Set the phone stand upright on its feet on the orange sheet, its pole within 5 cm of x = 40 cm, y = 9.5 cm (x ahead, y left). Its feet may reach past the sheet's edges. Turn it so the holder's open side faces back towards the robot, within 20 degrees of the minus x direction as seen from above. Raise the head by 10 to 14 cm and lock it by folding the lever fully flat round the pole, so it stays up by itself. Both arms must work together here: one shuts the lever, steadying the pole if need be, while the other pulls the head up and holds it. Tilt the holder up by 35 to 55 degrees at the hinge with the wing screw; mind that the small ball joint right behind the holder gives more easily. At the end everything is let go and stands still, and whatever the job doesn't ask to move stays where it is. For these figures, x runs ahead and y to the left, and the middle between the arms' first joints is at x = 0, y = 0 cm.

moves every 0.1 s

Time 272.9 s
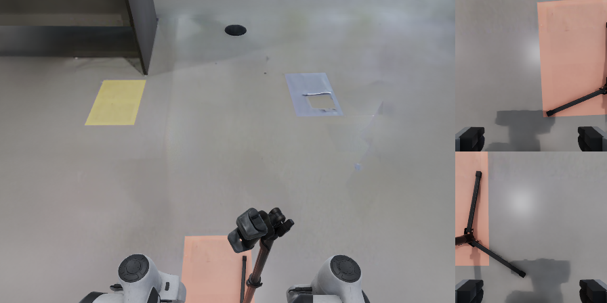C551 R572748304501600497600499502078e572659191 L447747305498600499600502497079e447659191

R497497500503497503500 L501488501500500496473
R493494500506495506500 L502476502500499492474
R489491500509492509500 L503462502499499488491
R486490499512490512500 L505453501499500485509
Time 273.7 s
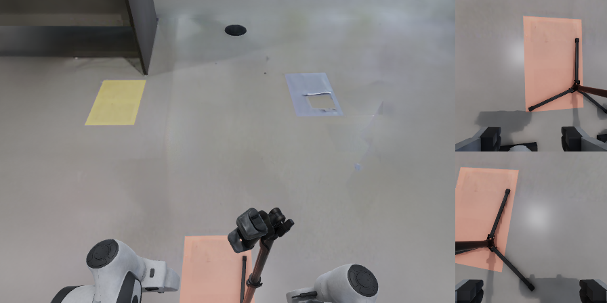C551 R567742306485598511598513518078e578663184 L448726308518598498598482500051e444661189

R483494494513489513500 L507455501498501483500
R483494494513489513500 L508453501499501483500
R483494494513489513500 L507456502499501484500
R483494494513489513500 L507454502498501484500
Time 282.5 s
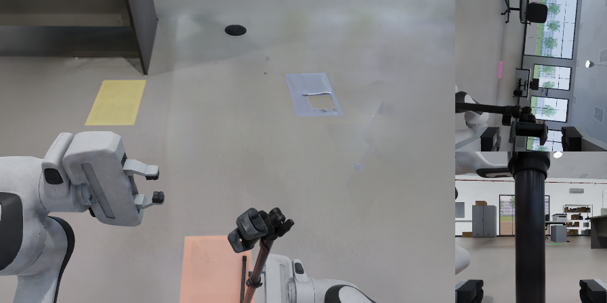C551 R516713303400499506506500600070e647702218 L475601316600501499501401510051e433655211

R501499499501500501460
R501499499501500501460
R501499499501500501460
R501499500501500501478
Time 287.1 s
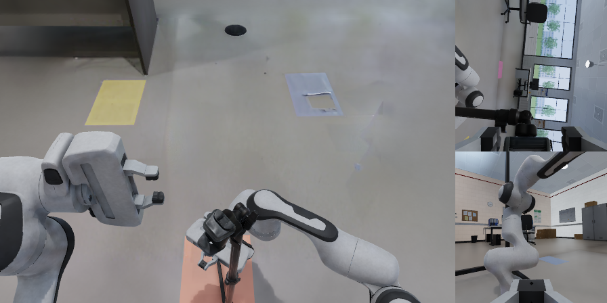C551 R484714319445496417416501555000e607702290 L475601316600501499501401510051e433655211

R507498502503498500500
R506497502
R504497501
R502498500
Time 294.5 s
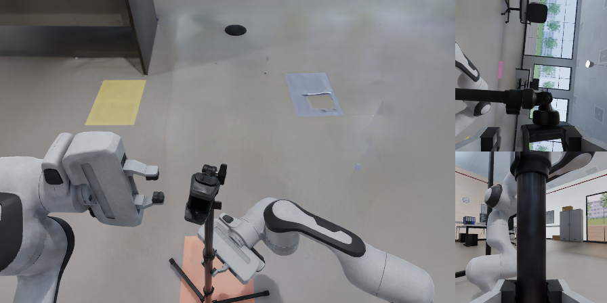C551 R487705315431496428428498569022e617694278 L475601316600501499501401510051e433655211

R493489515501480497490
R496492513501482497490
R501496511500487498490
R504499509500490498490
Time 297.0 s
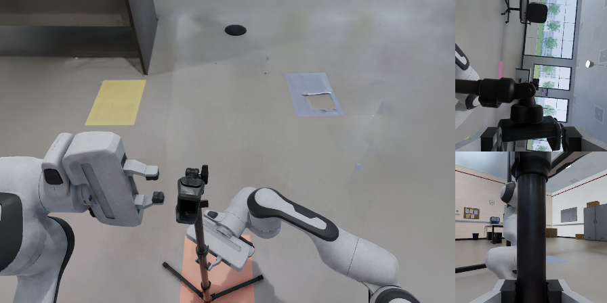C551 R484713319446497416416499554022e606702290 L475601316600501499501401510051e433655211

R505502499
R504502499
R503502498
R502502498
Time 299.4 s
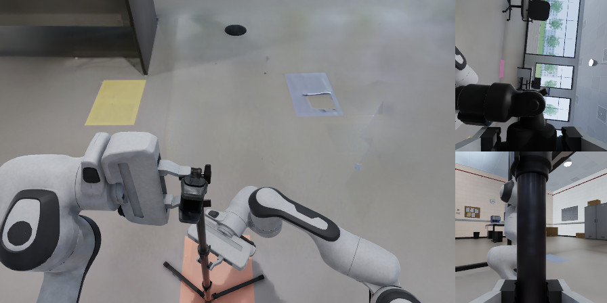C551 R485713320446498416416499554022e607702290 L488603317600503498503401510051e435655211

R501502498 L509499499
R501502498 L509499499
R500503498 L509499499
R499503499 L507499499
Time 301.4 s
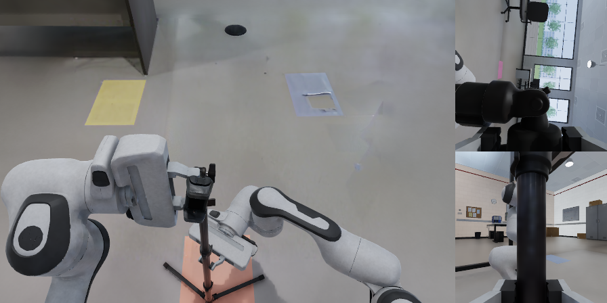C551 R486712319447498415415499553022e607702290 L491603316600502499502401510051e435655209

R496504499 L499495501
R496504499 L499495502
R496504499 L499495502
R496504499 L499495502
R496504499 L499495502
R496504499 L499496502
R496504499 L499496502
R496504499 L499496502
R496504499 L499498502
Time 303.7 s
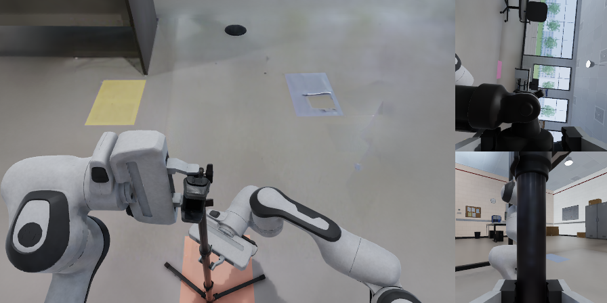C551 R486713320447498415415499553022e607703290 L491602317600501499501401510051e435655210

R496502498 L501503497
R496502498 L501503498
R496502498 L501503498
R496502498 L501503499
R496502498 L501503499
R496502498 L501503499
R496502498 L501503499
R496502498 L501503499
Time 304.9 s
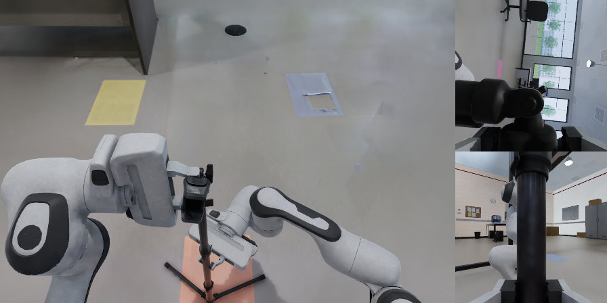C551 R486713320447498415415499553022e607703290 L491602316600501499501401510051e435655210

R496502498
R496502498
R496502498
R496502498 L500500501500499500460
R496502498 L500500501500499500460
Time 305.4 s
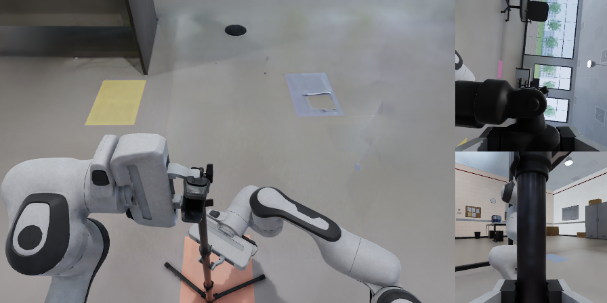C551 R486713320447498415415499553022e607703290 L491602316600501499502401510042e435655209

R496502498 L500499501500499500460
R496502498 L500499501500499500460
R496502498 L500499501500499500460
R496502498 L500496501499499500490
R496502498 L500493501497499500490
R496502498 L500485501492499499490
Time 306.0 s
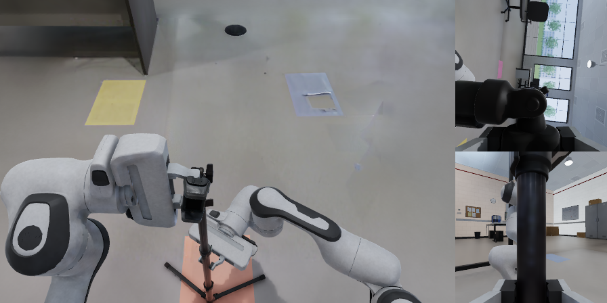C551 R486713320447498415415499553022e607703290 L491602316600502499502401511042e435655210

R496502498 L500477502488499499490
R496502498 L501466502483500499490
R496502498 L501457503479500499490
R496502498 L501450504476500499490
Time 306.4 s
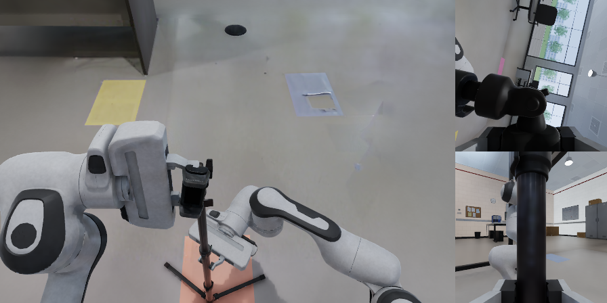C551 R486713320447498415415499553022e607703290 L491596316600502501502404526042e436654212

R496502498 L501447504475501499490
R496502498 L501445505474501498490
R496502498 L501445506473502498490
R497502498 L501446506474503497490
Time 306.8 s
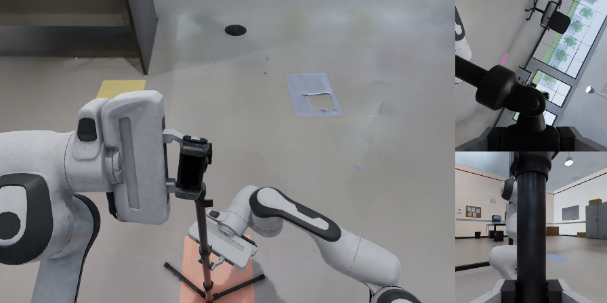C551 R486713319447498415415499553022e607703290 L491584317600503503501413549042e438653219

R497502499 L501447507474503497490
R497502499 L502452507477503497490
R497502498 L503457506480503498490
R498502498 L504466505485503499490
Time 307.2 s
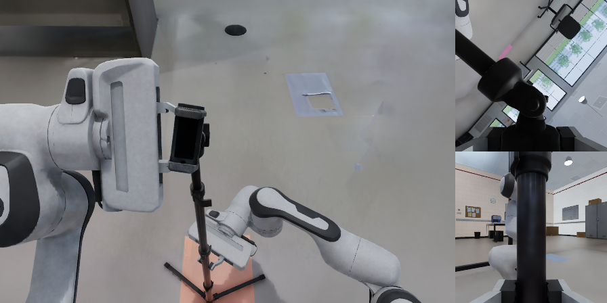C551 R486713320447498415415500553022e607703290 L491573318600501502500426567042e441653229

R498502498 L504474505488503499490
R498502498 L504482504492503500490
R498502498 L504488503495503500490
R498502498 L503492503497502500490
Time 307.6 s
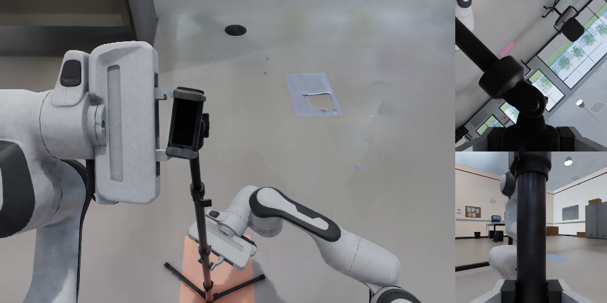C551 R486713320447498415415500553022e607703290 L491568319600501502500430572042e442654235

R498502498 L503495503498503500490
R498502498 L503496503498503500490
R498502498 L503497503498503500490
R498502498 L503498502
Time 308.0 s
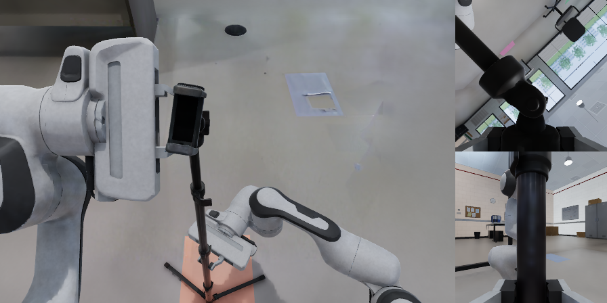C551 R486713320447498415415500553022e607703290 L491567319600501501500431573042e443654237

R498502498 L503499501
R498502498 L502499499
R498502498 L502499498
R498503498 L502500497
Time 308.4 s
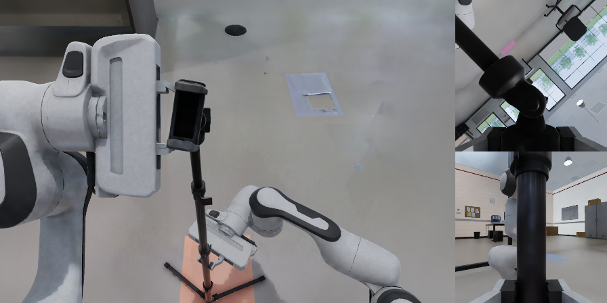C551 R486713320446498416416500554022e607702290 L491567320600501500501432573042e443654239

R498503498 L502501497
R498503498 L502502497
R498503498 L502502497
R498503498 L502502497
R498503498 L502502497
R498503498 L502502497
R498503498499500500540 L502502497
R498503498499500500540 L502502497
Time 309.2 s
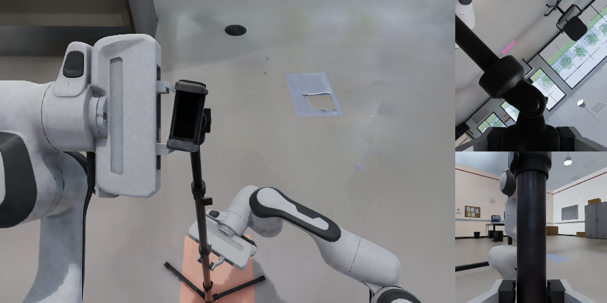C551 R486714320446499416416500554036e607703290 L492567319600502499502432573042e443654239

R498502498499500500540 L501501498
R497495498500501501526 L498500501
R497490499500501502509 L496498502
R497490500501501502506 L496498502
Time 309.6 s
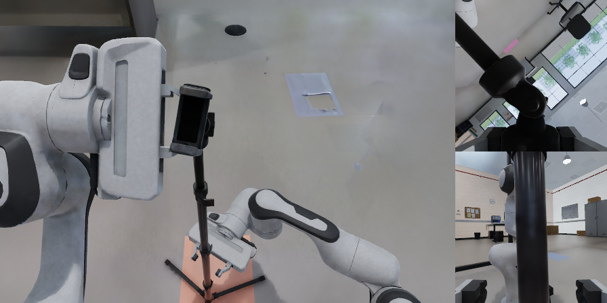C551 R486715319447499415415502553072e607703290 L492568319600502497503432573042e443654239

R498491500 L496498502
R499493500 L497498502
R500495501 L498498503
R501484503 L498500503
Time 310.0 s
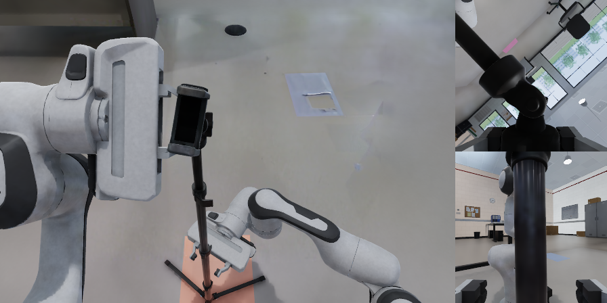C551 R485713319446499416416500554072e607702289 L492568319600501498502432573042e443654238

R503472504 L499501503
R503460505500502500500 L500501502
R504453505500504499500
R505450505500505498500
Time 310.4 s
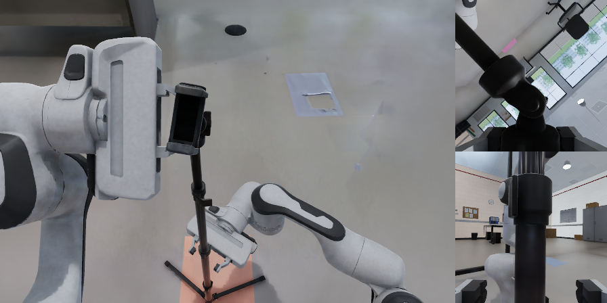C551 R485702319444497417417498556072e608699288 L491568319600501498502432574042e443654238

R504451504499508497500
R504451503499510497500e512484483
R503453502499511497500e514484481
R503454500498512497500
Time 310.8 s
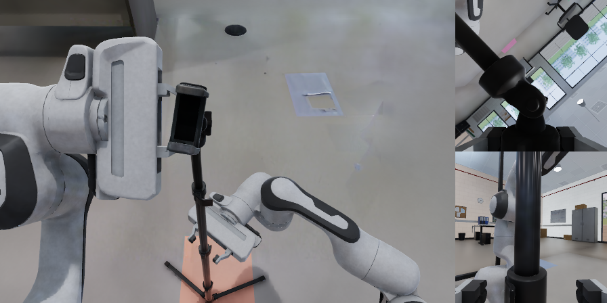C551 R485686321436498423423497564072e610694283 L492567319600501499501432574042e443654238

R504455499498512497500
R504456498498513497500
R504456498498513497500
R503456498498513497500
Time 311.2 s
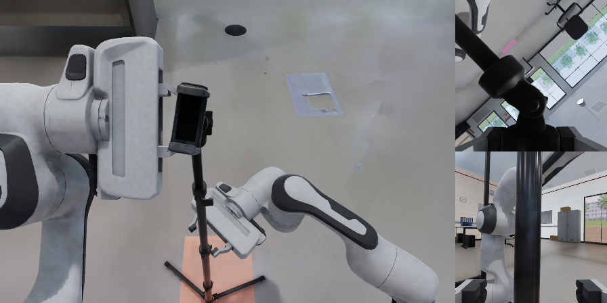C551 R486671321427497432432498573072e613688277 L492568319600501499501432573042e443654238

R503456498498513497500
R503456498498513497500
R503455499498513498500
R504455499498513498500e506485478
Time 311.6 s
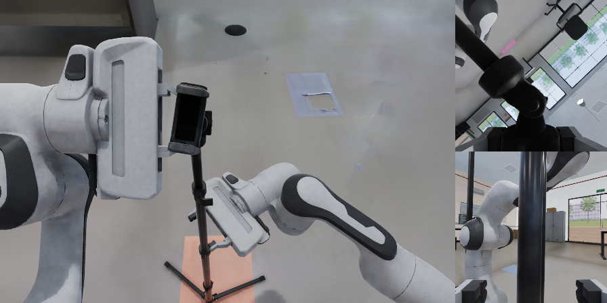C551 R485656320418498442442498582072e614683270 L492568319600501499501432573042e443654238

R504454500497513498500
R505453500497513498500
R505452501497513498500
R505450502498512498500
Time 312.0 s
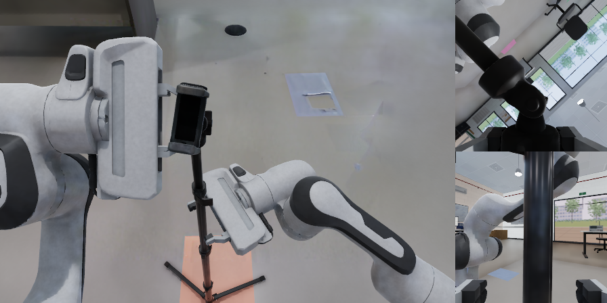C551 R485643319411498453454499589072e614678265 L492568319600501499501432573042e443654238

R505448503498512499500
R505450504498511499500
R505461504498508499500
R505466505498505499500
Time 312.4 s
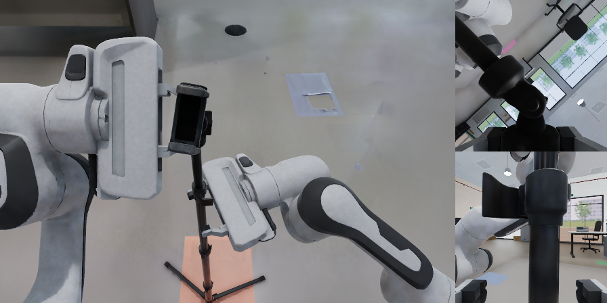C551 R485631319407499462462499593072e613674260 L492568319600501499501432573042e443654238

R506469505498503500500
R506470506497502500500
R507471505
R507473503
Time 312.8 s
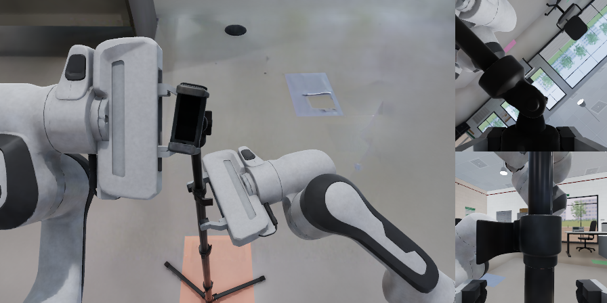C551 R485625320406499465465500594072e610672259 L492568319600501499501432573042e443654238

R506476502
R506478501
R506479501
R507479500
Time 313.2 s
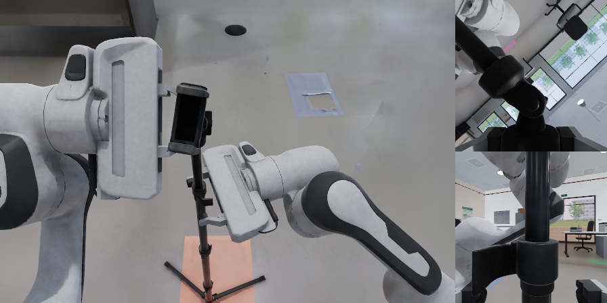C551 R485622320406500467467500594072e609670258 L492568319600501499501431573042e443654238

R507479500498498501500
R507483500498498501500
R507486500498497501500
R508488500498497501500
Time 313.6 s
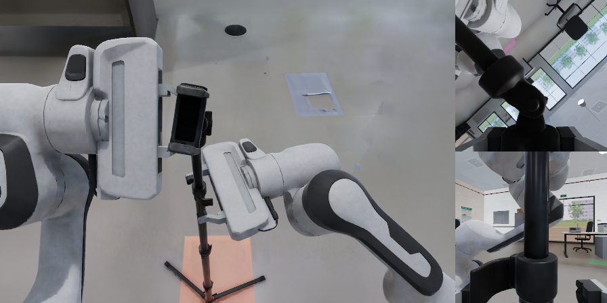C551 R485619320406500467467499594072e608670258 L492568319600501499501431573042e443654238

R508489500498497501500
R508490500498497501500
R508490500498497501500
R507491501498497501500
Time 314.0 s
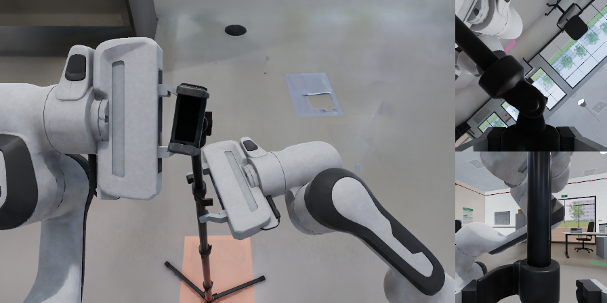C551 R486618320406499466466500594072e608670258 L492568319600501499501431573042e443654238

R505495501
R503498502
hold
hold
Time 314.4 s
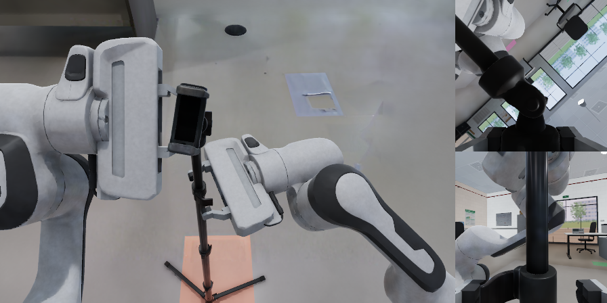C551 R486617320406498465465501594072e607670259 L492568319600501499501431573042e443654238

hold
hold
hold
hold
hold
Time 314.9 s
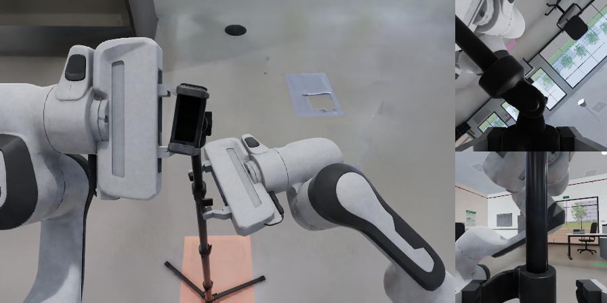C551 R487616321407498464464501593072e607670260 L492568319600501499501431573042e443654238

R500501499501493499465
R501500499501486499465
R501499502501481500480
R501498503500478500500
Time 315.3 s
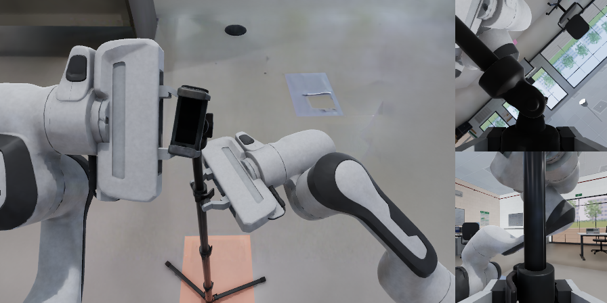C551 R487617320413498452451501587035e604672265 L492568318600502498503431573042e443654238

R501497502501477500500 L499499503
R501496503501477500500 L499499503
R502494504501477500500 L499499503
R503493505501478500500 L499499503
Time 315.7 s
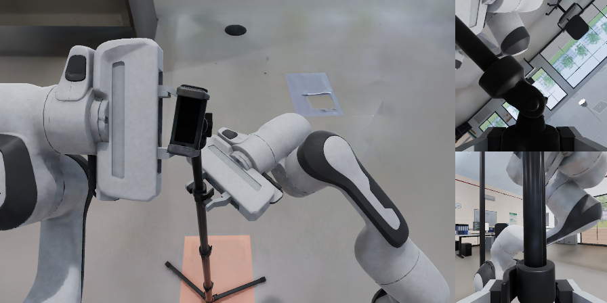C551 R487618319428498431431501572036e595676276 L492568319600502499502431573042e443654238

R503493506501485501500 L500499502
R503493506501493501500
R503493506
R504494506
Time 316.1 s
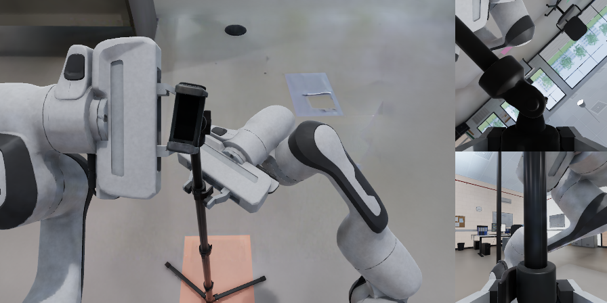C551 R487617319437496423422501563037e587680282 L491568320600501500501432573042e443654238

R503494505502503499500 L501500498
R503495504502502499500 L501500498
R501496502 L501500498
R499497500 L501500498
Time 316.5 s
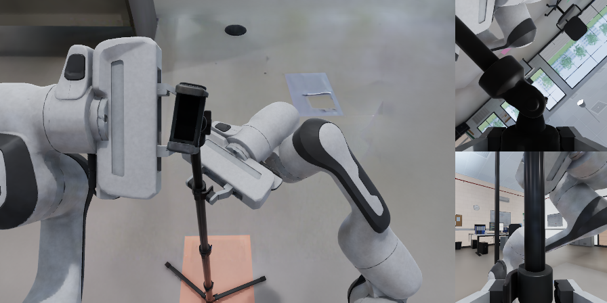C551 R488616321435497424424500565037e586680282 L491568320600501500501432573042e443654238

R498499499
R498500499
R498500499
hold
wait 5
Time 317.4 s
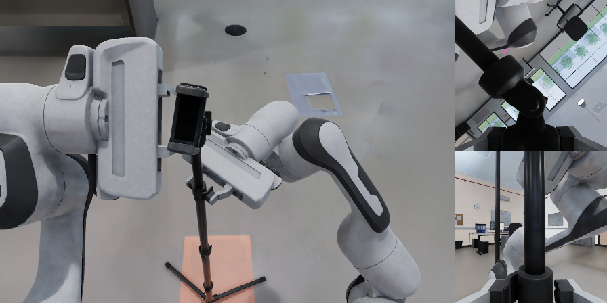C551 R488616321436498423423500564037e586680282 L491568320600501499501432573042e443654238

hold
hold
hold
hold
R500500501500501500481
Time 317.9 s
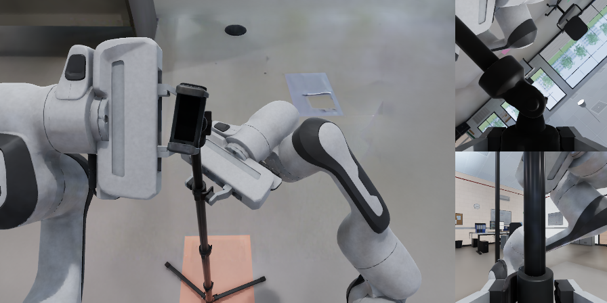C551 R488616321436499424424500564033e586680282 L491568319600501499502432573042e443654238

R500500501500501500481
R501500500500500500490
R501500500500500500491
R501500500500500500491
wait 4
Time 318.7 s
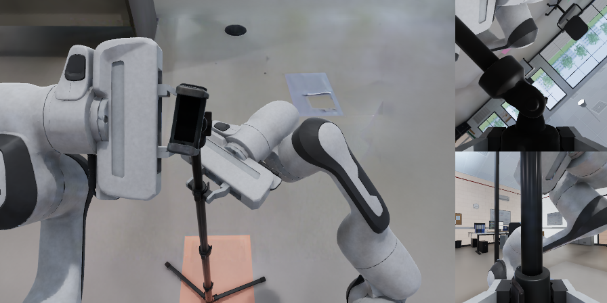C551 R487616321435499424424500565028e585679282 L491568319600501499502432573042e443654238

R501500500500500500527 L500500501500499500514
R501500500500500500527 L500501502500499500510
R505502505500502500520 L494502502500499500510
R508503509500504500500 L487503504
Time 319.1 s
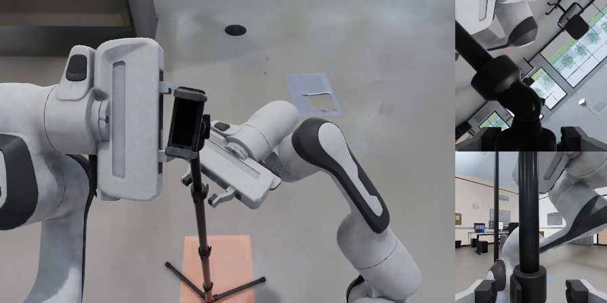C551 R488616321435498424424500565056e586680282 L492568319600501499502431573050e443654238

R516505518500508500500 L474503505
R521507523500510500500 L464504506
R521509521501509500500 L463504505
R519510518501508500500 L465505506
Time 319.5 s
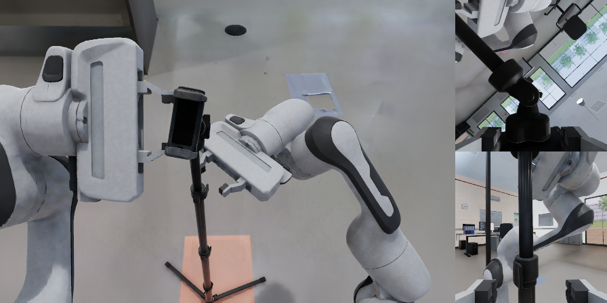C551 R493617328428498430430501572056e590680281 L484567318600500499501432573050e442654237

R514510514501507500500 L471505507
R510510512501506501500 L476505508
R507509509502505501500 L480504508
R506509507502504501500 L483504508
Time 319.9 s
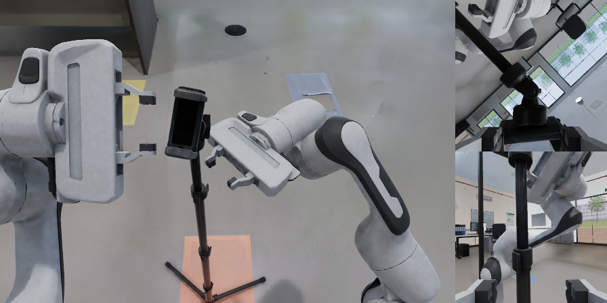C551 R497618333424498435435502576056e593680280 L478568318600499499500432573050e440654238

R506508506502503501500 L485504508
R506508505502503501500 L486503508
R506508505502503501500 L486503508
R506508505502503501500 L486503508
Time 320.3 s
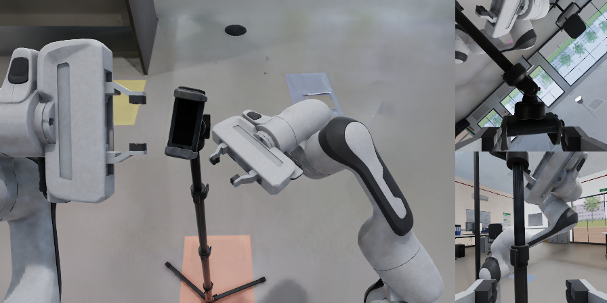C551 R499618335422498438438503578056e594680280 L475567318600499498500432573050e440654239

R504507503502502501500 L489504508500499503500
R503507501503501502500 L492504508500499503500
R501506499503501502500 L494504508500499503500
R500506498 L495504508501498503500
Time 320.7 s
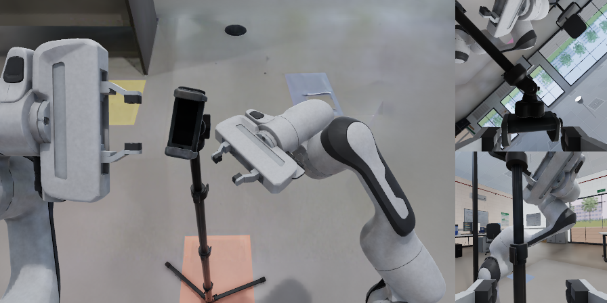C551 R499619336421498439439502579056e595680279 L474567318600499498500432573050e440655240

R500506498 L495504508501498503500
R501505498 L495504507501498503500
R501504497 L495503506
R501502497 L497502505
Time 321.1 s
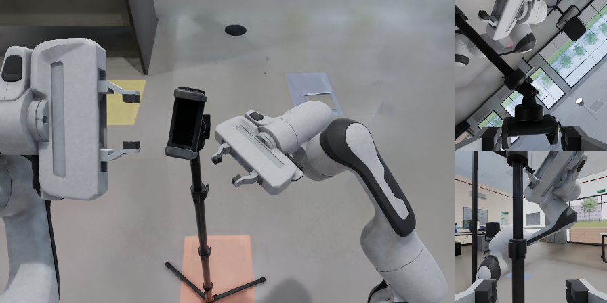C551 R499620336420499439439500580056e596680279 L473568320600501499501432573050e440655241

R501500497 L499501503
R501499498
hold
hold
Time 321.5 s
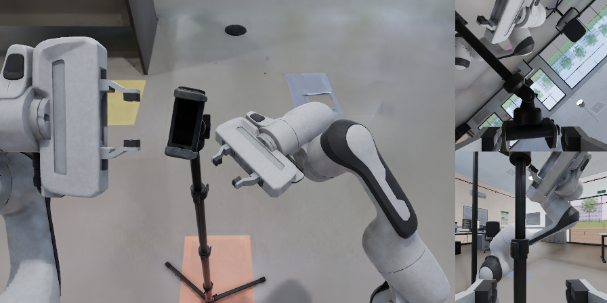C551 R499620335420499439439499580056e597679278 L473569321600502500501431573050e440655243

hold
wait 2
R494496488499494500490
R488493476499489500490
R486492473499488500500
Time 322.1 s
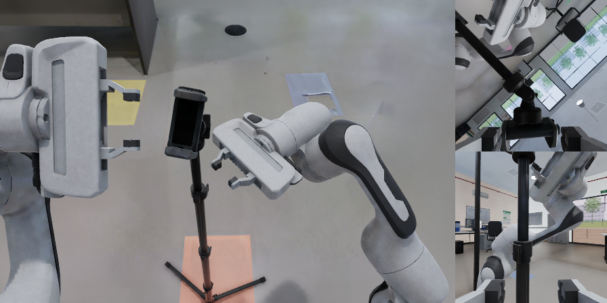C551 R498619332423499437437499577044e596679279 L473568320600502500501431573050e440655243

R483492473498486500500
R484492478498486499500
R486492482498487499500
R489491487497488500500
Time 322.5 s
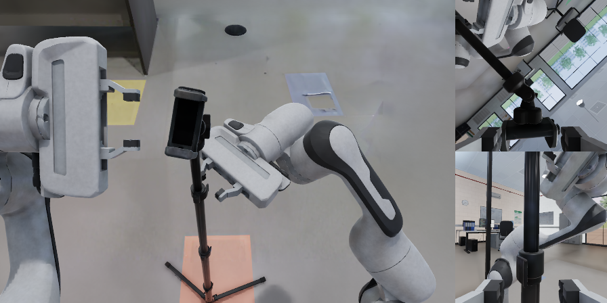C551 R491618324430499429429498570044e591679280 L473568320600502500501431573050e440655243

R493493492497490499500
R497495495498492499500
R499495496498493499500
R499496496498493499500
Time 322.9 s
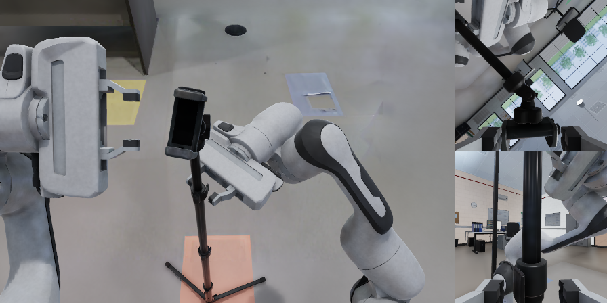C551 R488617322434498425425498566044e588680282 L473568320600502500501432573050e440655243

R498496495498493498500
R497496495499493498500
R497496496499494498500
R499497498499495498500
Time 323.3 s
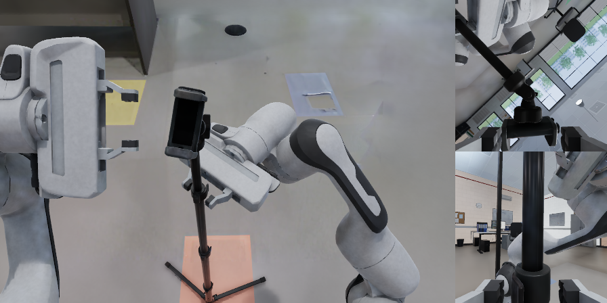C551 R487617319437498422422498563044e586680283 L472568320600501500501432573050e440655242

R501497500499496498500
R503498502499497498500
R504498502499497498500
R503498502499497498500
